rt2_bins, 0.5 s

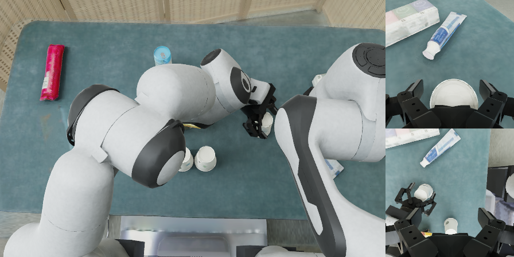R 329 -257 327, 0 1 -100, -100 1 0, 85. L 439 -239 55, -31 -64 -71, -90 44 0, 85. Camera 51 -1 1100, 33 1 -94, 5 -100 1

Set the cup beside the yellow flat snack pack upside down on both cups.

0 128 128 128 128 128 128 0 128 128 128 128 128 129 106
